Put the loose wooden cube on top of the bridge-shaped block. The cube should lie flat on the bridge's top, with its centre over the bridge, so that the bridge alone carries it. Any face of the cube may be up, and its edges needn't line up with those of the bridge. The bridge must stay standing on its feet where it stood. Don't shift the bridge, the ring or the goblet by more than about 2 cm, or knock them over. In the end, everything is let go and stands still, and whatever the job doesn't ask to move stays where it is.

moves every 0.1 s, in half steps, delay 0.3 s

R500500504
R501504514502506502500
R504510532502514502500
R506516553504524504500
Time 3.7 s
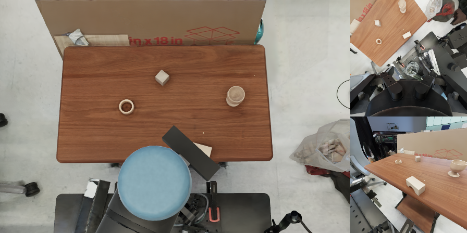C577 R490668252499600500573501432085

R508524577506534506500
R511532599507544509500
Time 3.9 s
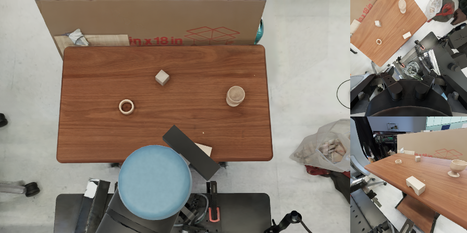C577 R490668253498600500573501431085

R511542619507552511500
R510552635509560515500
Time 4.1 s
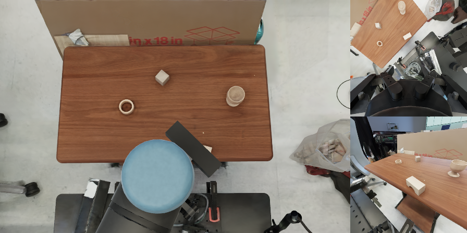C577 R490668256498600501570502428085

R509564649509568517500
R508574661509574519500
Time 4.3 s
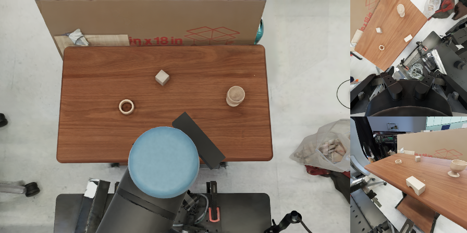C577 R491670261496600502563504423085

R506586667506578523500
R503598673506582525500
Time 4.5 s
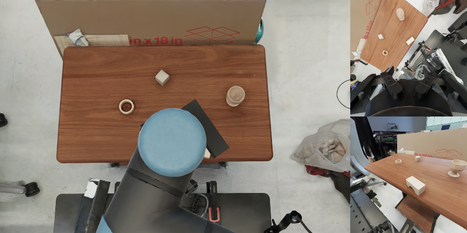C577 R492673269494600505553507416085

R499608672504582526500
R493618670502584528500
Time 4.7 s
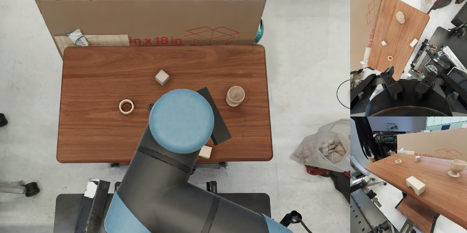C577 R492677279491599508539511409085

R490624666500584530500
R486630657500582532500
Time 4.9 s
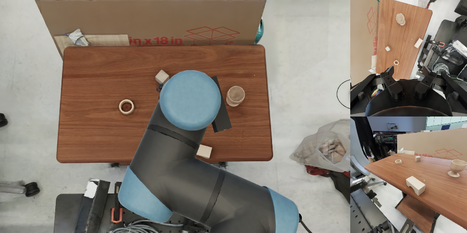C577 R493682289488599511523513404085

R483634647498580532500
R480636635498576532500
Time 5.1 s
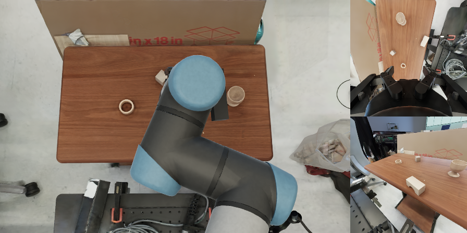C577 R493689300485598514505515401085

R477634621496570532500
R474628606494566532500
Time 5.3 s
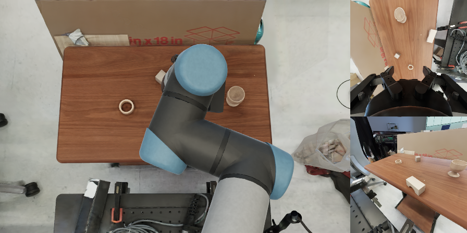C577 R492697309481597517486515402085

R473620592494558530500
R474608578494552528500
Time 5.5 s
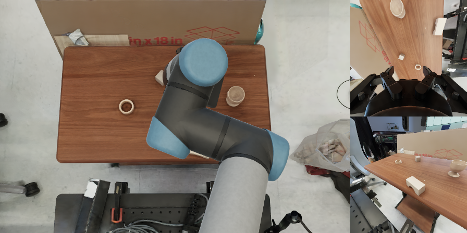C577 R491705318478595520470513406085

R477594562494544524500
R480578549495534518500
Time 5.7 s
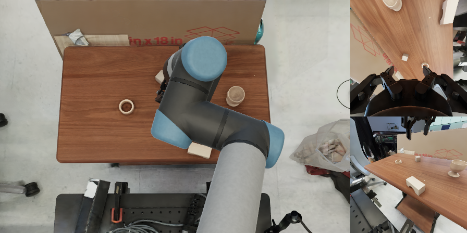C577 R490712325475594523456510411085

R484558533495524514500
R489538519495516508500
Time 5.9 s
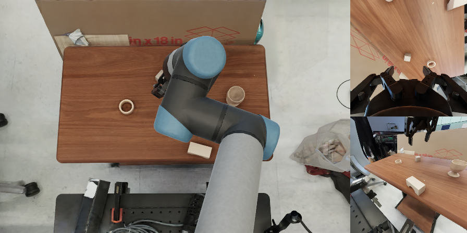C577 R489719330472593525445506416085

R491524509498508506500
R494514504
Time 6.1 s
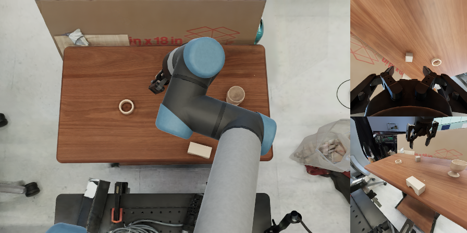C577 R487724333470592526439503421085

R496508502
R496506500
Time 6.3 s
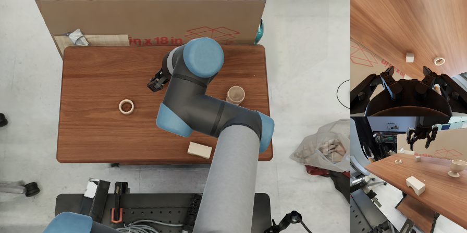C577 R487726335470592527436501423085

R498504500
R498504500
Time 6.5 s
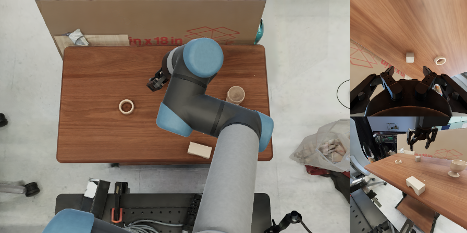C577 R487727335469591527435500424085

hold
hold
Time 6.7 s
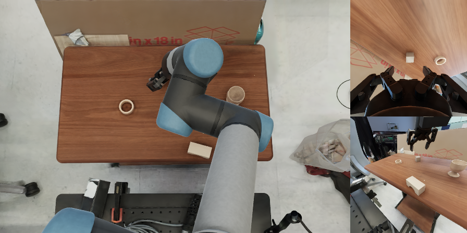C577 R486727335469591527435500424085

hold
hold
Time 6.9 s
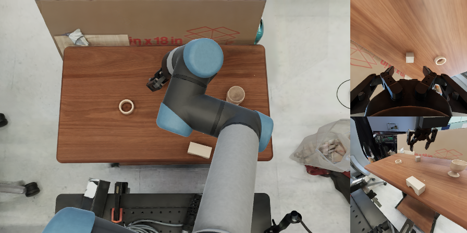C577 R486727335469591527435500424085

hold
R498510498500500500471
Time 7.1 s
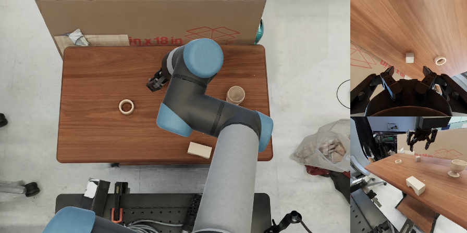C577 R486728335469591526435500424085

R496522494500500500471
R496522494500500500471
R497532492
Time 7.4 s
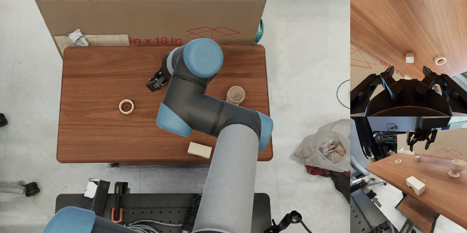C577 R486728335469591526435500424085

R497538492500502500484
R496534494
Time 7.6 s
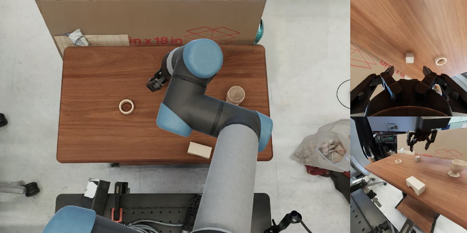C577 R486728335469591527435500424078

R498538494
R498542496
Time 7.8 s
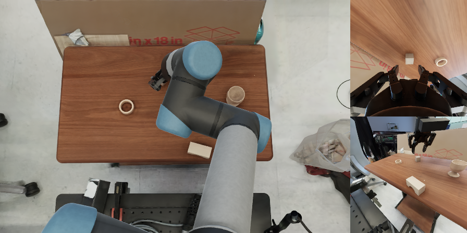C577 R486730335469591527435500424057

R498536496
R498532496
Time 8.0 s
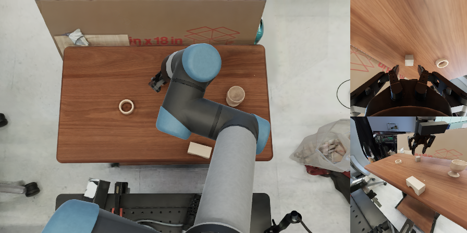C577 R486732335469591527435500424056

R498530496
R500524496498500500488
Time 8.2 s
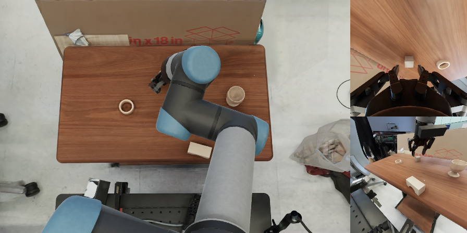C577 R486734334469591527434500425056

R500520494498500500488
R500514494498500500460
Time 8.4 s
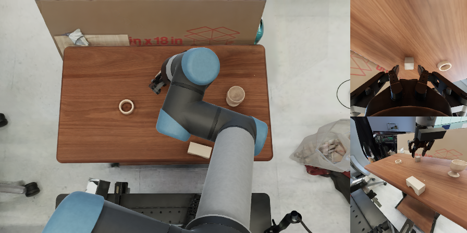C577 R486736335469591527434500425056

R500510496498500500460
R500508496500500500460
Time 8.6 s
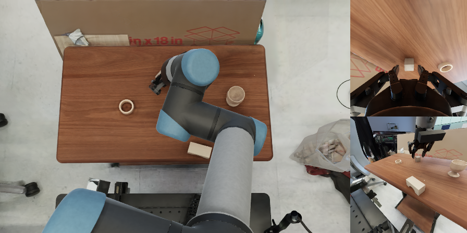C577 R486737335469591527434500425056

R500506496500500500460
R500504496500500500469
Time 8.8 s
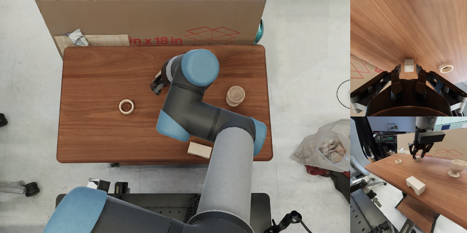C577 R486738334469591527434500425045

R500504496500500500474
R500504496498500500474
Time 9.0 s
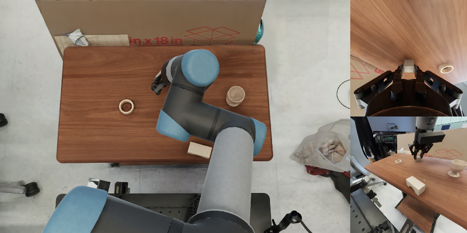C577 R486738334469591527434500425029

R500504496498500500474
R500504496
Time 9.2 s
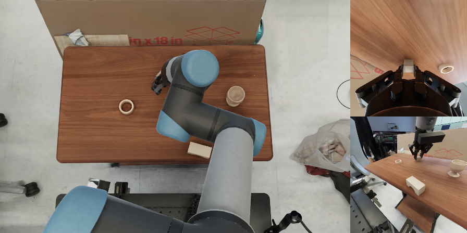C577 R486738334469591527434500425026

R500504496
R500504496
R500504496
R500492496
R500480494
R503454488
R507430482
R514414471
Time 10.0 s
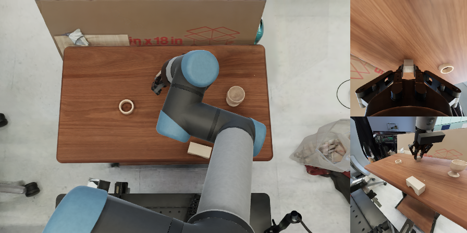C577 R486738334469591527434500425026

R521408459
R519428465
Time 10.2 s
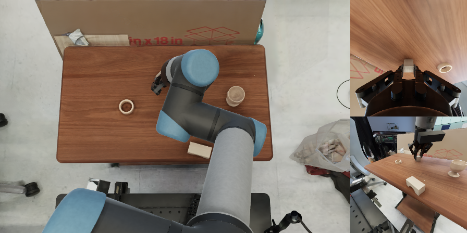C577 R486737334469591526434500425026

R514448473
R509468485
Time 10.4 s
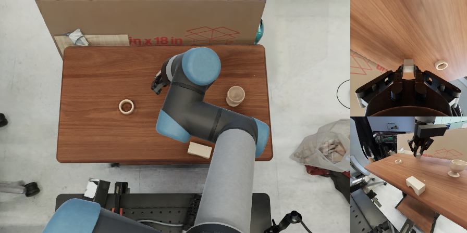C577 R486732332469591526434499425026

R505480492
R504488496
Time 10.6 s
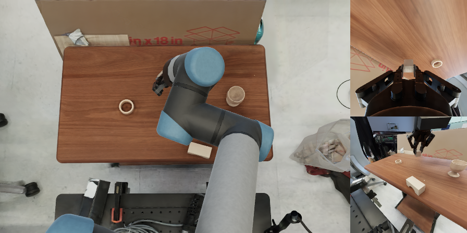C577 R487727330469591526434499424026

R502492498
R502494498
